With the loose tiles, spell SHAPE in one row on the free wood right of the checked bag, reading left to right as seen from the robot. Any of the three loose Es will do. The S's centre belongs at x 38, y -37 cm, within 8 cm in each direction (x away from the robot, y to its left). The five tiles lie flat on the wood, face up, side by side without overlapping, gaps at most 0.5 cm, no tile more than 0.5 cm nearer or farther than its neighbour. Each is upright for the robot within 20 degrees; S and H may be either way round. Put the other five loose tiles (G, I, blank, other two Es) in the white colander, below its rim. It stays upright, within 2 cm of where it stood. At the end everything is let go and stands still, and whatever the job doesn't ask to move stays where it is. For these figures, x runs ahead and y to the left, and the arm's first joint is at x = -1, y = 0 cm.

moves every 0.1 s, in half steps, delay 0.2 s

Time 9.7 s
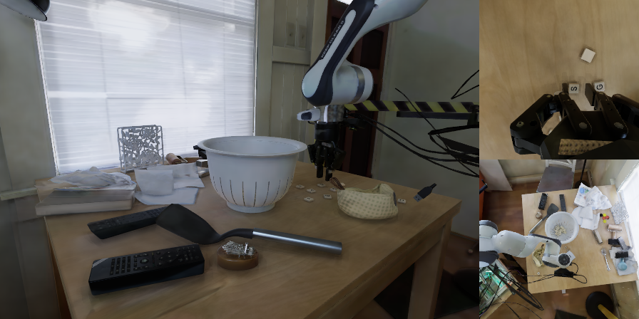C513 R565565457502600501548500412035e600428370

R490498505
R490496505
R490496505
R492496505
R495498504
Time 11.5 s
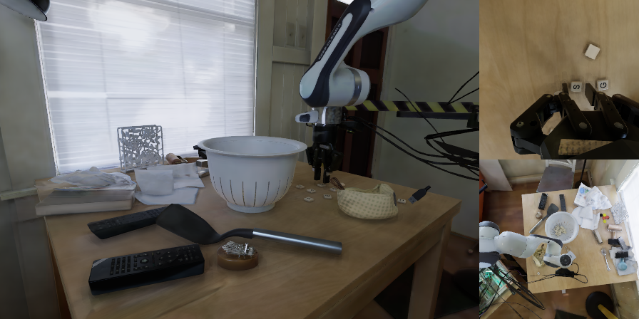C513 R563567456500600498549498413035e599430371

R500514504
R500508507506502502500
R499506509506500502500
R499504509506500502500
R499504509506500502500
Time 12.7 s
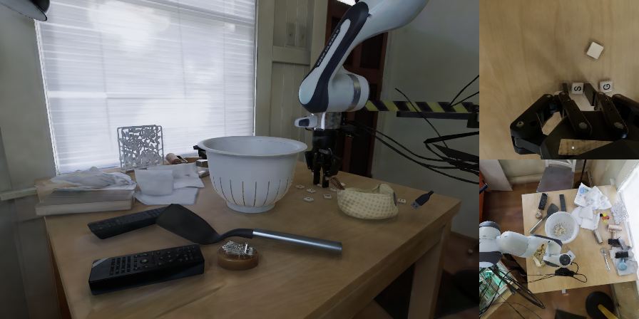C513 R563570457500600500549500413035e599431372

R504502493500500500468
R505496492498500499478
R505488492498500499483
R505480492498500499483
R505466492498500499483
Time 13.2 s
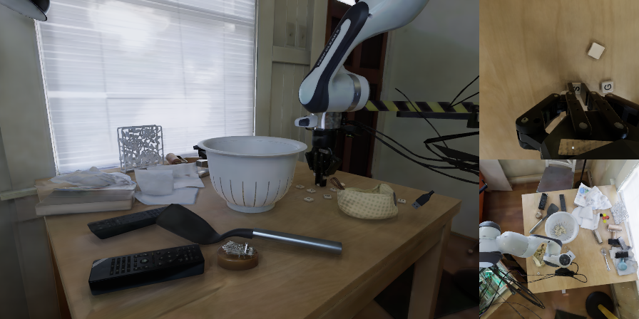C513 R562569457500600500549500413017e599431371

R505452492
R513444487498492499490
R525440480498484499490
R542444472498470496490
R553448465498462496490
R563456462498454496490
R566462459499448497490
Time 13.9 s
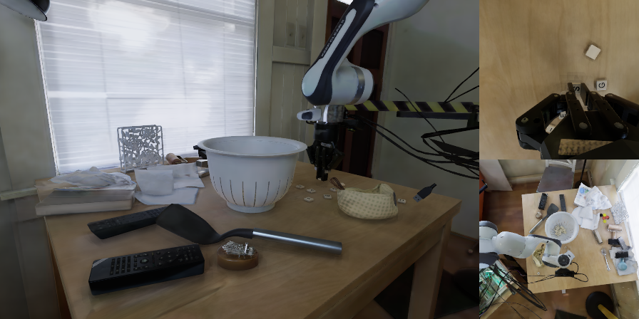C513 R565564456499600500558501419017e602426370

R569468456499444497490
R570474454499442497490
R567480455501442498490
R564484456500442500490
R561490456500446500490
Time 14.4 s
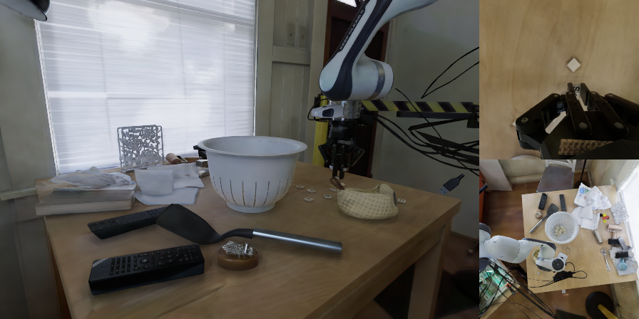C513 R576562451500600500581500442017e609420369

R558496458500448500490
R550502463501454498490
R540506467501462498490
R528502475501474498490
R518502479501484498490
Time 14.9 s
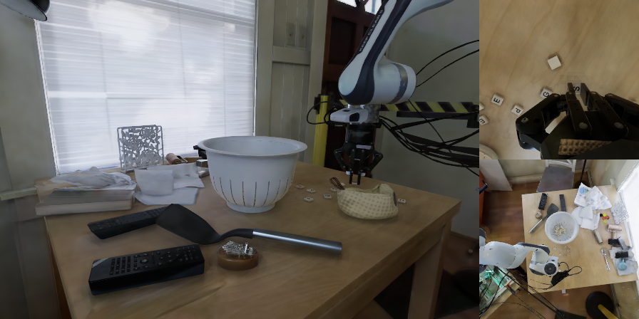C513 R586565445499600500595500469017e614416369

R514500483501490498490
R510498485499494497490
R510498485
R510500488e519492503
R512500489e521492504
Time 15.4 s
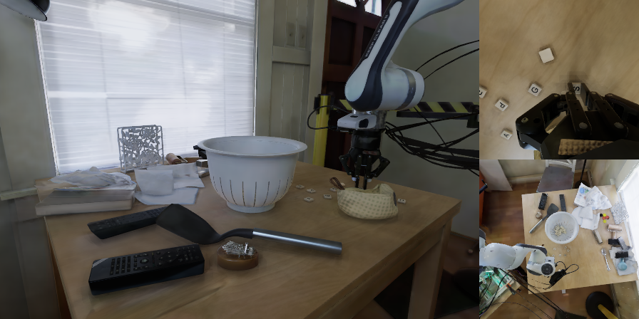C513 R587568442500600500597500474017e615416370

R514500490
R513496491
R510494492
R507494493
R506494494
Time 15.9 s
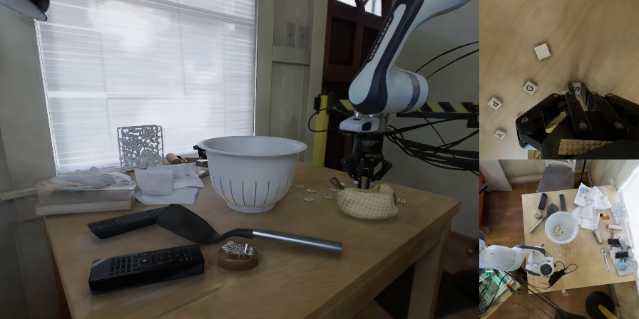C513 R589569440499600499597500476017e616416371

R506494494
R506494494
R506494494
R506494494
R506492494
R506492494
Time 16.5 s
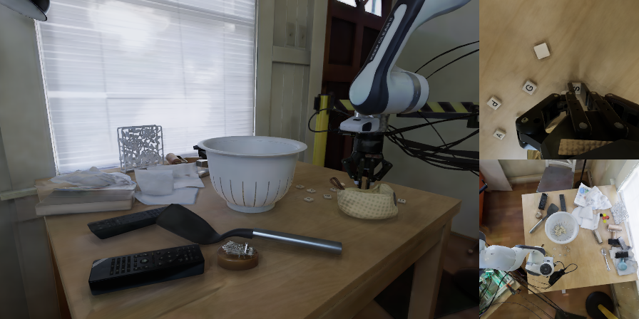C513 R589569440500600500597500476017e617416371

R503494495
R502494497
R500494500
R499494502
R499496502
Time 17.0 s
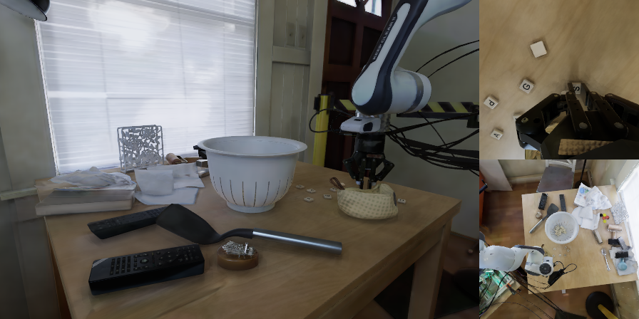C513 R590569439501600500597499475017e617416371

hold
hold
hold
hold
R499502497
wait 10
R499498502500500500523
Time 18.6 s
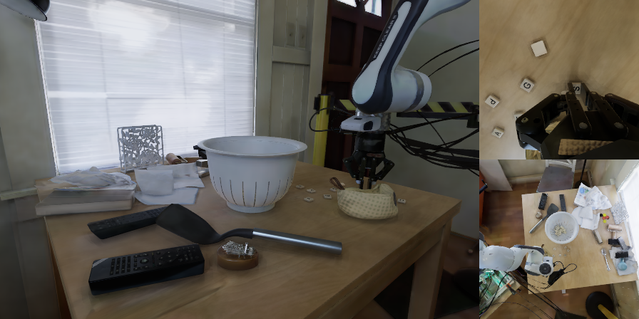C513 R589569439501600500597499475017e617415371

R499494502500500500523
R499488502500500500523
R499480502500500500514
R499464502502500501505
R499450502
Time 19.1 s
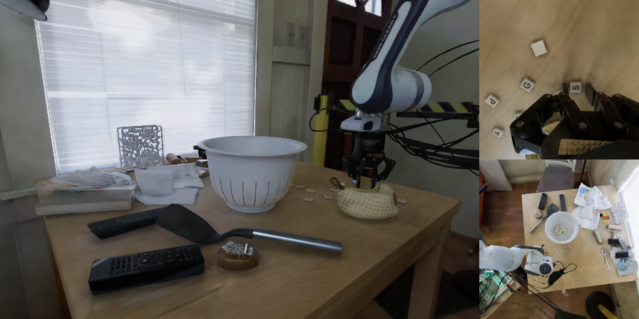C513 R589568439501600499597499475040e618415370

R477448507500496500500
R456452510497490501500
R430464517497486501495
R414478523496482500495
R412490527496482500500e482524521
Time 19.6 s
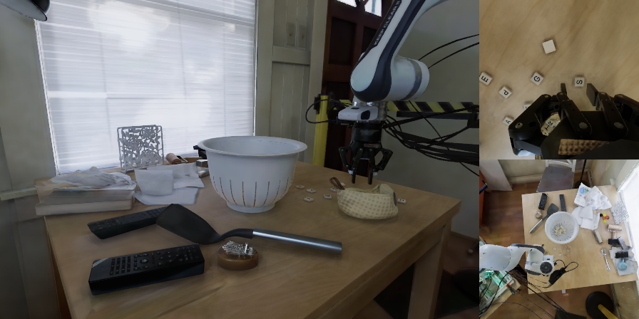C513 R584560440500600499598500479039e619413368

R408502532496482500500e475536532
R408512536496482500500
R408518540494482501500
R427522536494486501500
R424524537494484501500
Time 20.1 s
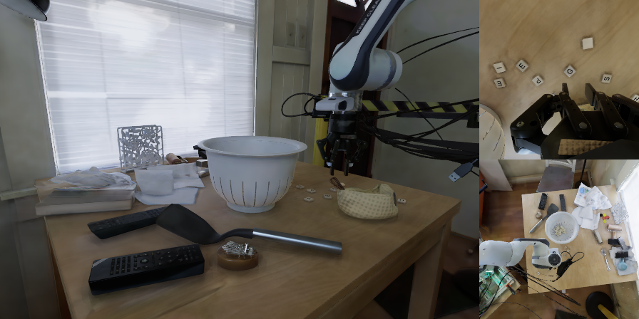C513 R567557442500600496600500491034e616415369

R420526536494482501500
R409526539494478501500
R423524534496482500500
R418528535496480500500
R419530534496480500500e471570545
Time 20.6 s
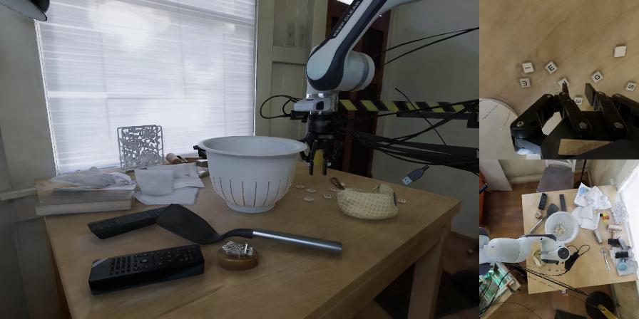C513 R554558446500600493600500500034e610422373

R416530531494480501500e471574545
R428530527494484501500
R439530528496488502500
R451530525496488502500
R455528521496490502500
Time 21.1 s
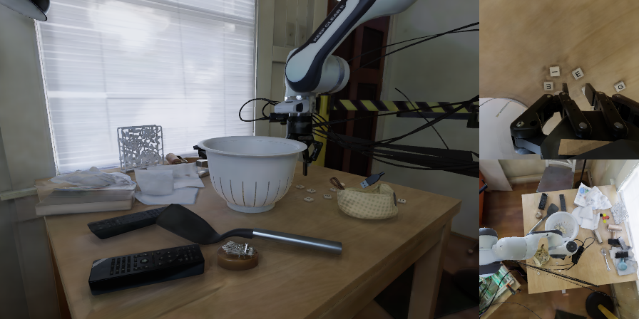C513 R542560449502600491600499509034e606430378

R459526519496490502500
R463524517496490502500
R467524514498490503500
R475528510499492502500e498538525
R481532507499494502500e501534524
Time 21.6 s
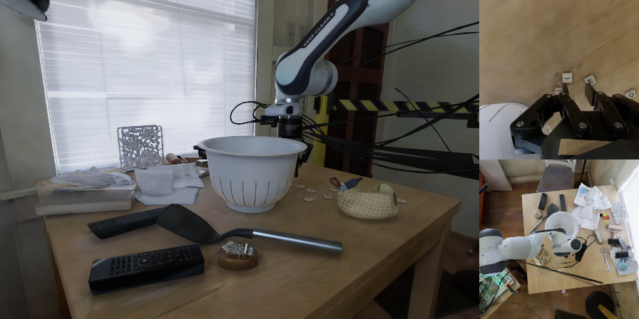C513 R536561451502599490599499512034e604436380

R487534506
R488530507
R488524507
R487518506
R487514506
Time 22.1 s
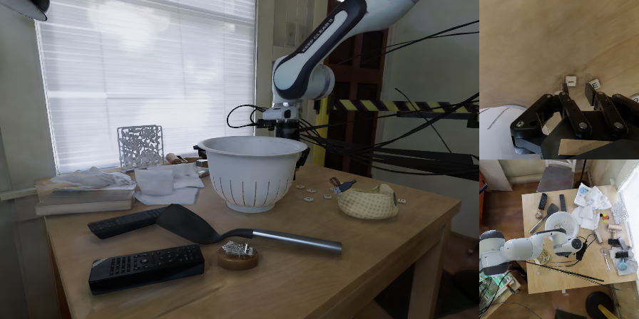C513 R535564451503599490599498515034e604438382

R488514504
R488514504
R491514503
R492512505
R495508504
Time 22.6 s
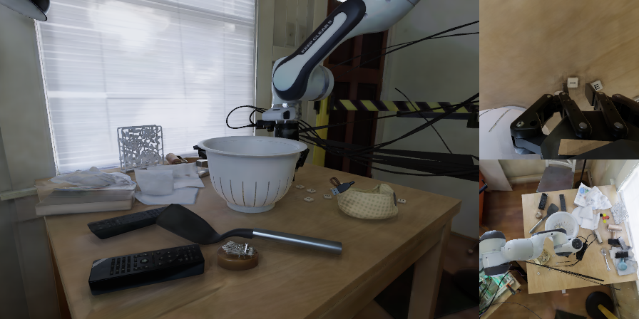C513 R534565451502599490599499515034e604439383

R498502503
hold
hold
hold
hold
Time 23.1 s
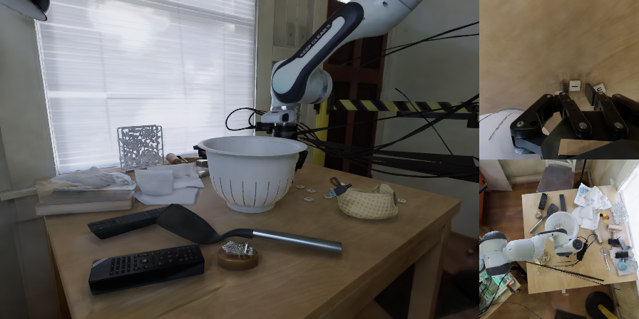C513 R534567452502599490599500515034e603441384

hold
R501506498
R499514497
R500518496
R500520496
R502518497
R501514498
R500510500
R500506500
R500506500
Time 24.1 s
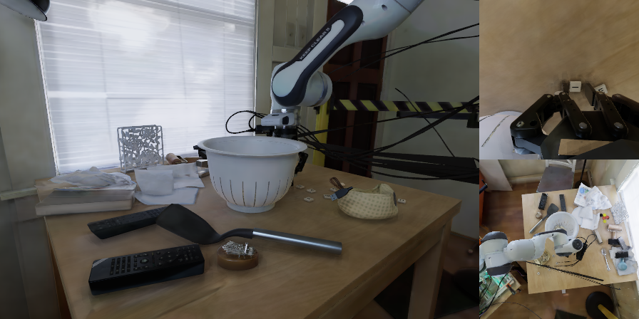C513 R534569451502599489599499515034e603442384

R500504500e507500507
R500504500e509500508
hold
R501502498500502500465
R501500498500500500465
R499500497500500500469
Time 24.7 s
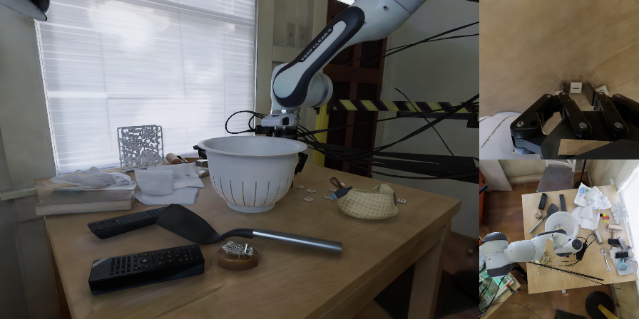C513 R534569452502599490599500515031e604442385

R499498497500500500479
R500490500500500500483
R502482501500500500483
R503454514498508499483
R506428528498514499490
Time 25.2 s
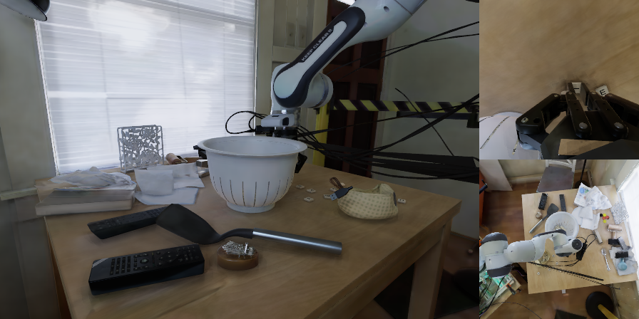C513 R534569451502599490599500515017e605441385

R506392535496522500490
R506368535494528498490
R499350521494534498490
R491344506493538500490
R481346485493538500490
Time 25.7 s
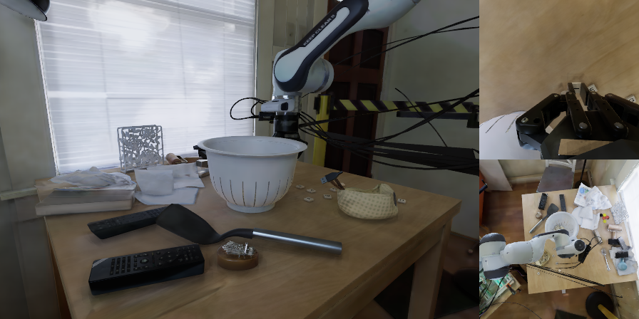C513 R534554459500600492600500502017e607437384

R475352472496540500490
R466368452496540500490
R460384436497540498490
R456416420498536496490
R457442408498534496490
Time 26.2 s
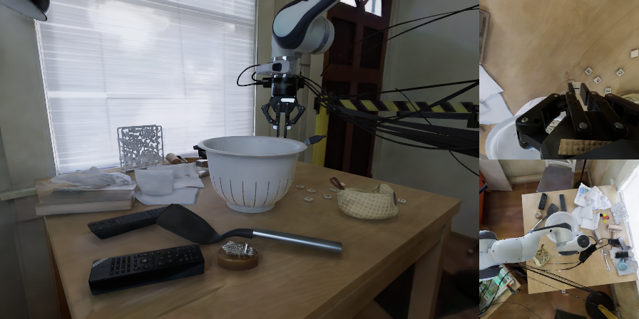C513 R529529457497600493597501476017e609428378

R471466420498526496490
R475488420498524496490
R476502423499526497490
R478506434500522500490
R478522434503520499490
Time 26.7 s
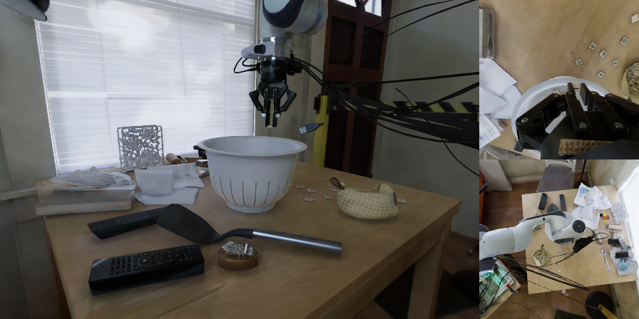C513 R520523444498600495591499460017e607423371

R478534434503520499490
R483536441503520499490
R487548446504518498490
R491558454504516498490
R494562461506514499490
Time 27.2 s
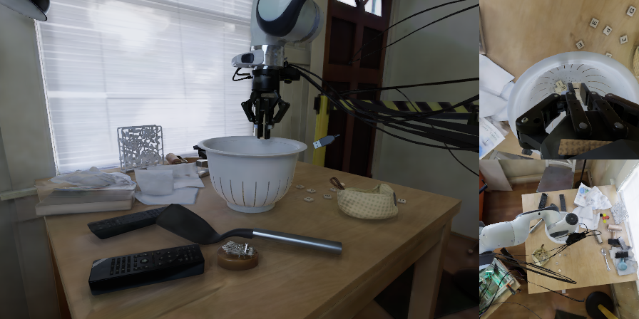C513 R514531432498600496586499449017e604422367

R494574468506514499490
R496578476505512496490
R497576482505510496490
R497552493504506498490
R497544498504506498490
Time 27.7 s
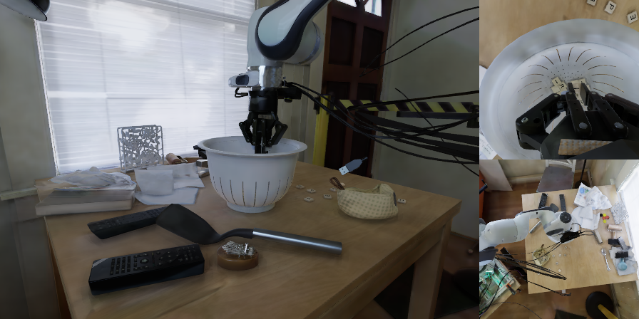C513 R513545424499600497581499442017e601424365

R499536502506504499490
R498534503506504499490
R499532502
R499526502
R500520504
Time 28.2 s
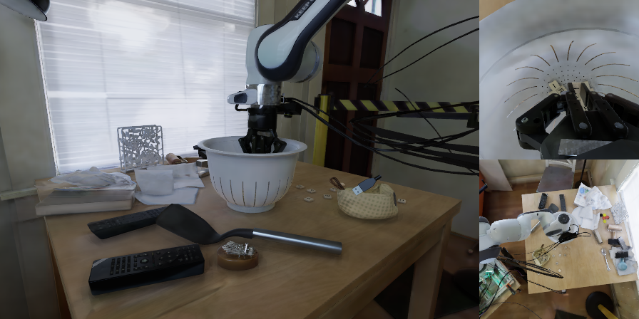C513 R513554422499600498579499439017e598427366

R498516506
R499516509
R499516509
R499518509
R499512509
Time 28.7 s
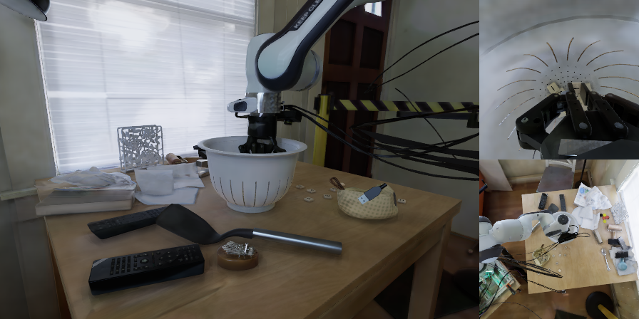C513 R513558422499600498579500439017e597429366

R499506509
R499502509
R496498509
R496498509
R496498509
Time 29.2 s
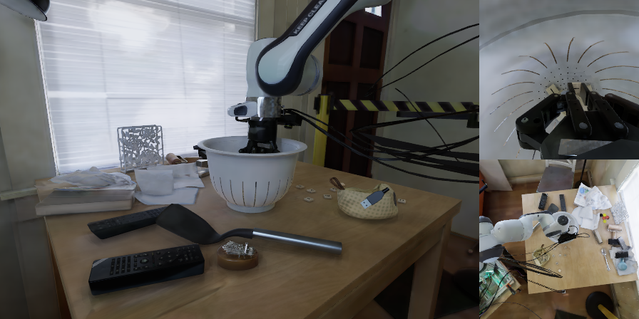C513 R513560422499600498579500439017e596430367

R497498508
R496498507
R497498505
R498498503
hold
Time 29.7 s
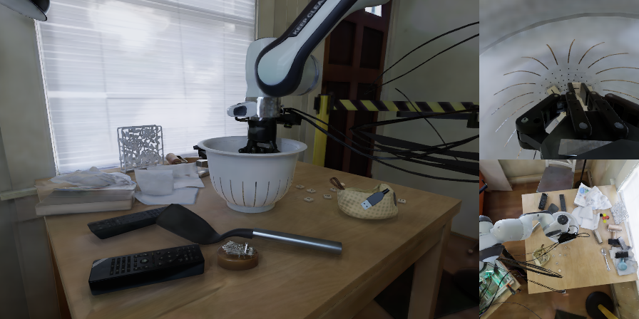C513 R513559423500600500579500439017e595430366

hold
hold
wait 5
R501500498498502499518
R501500498498502499518
R501488498498502499518
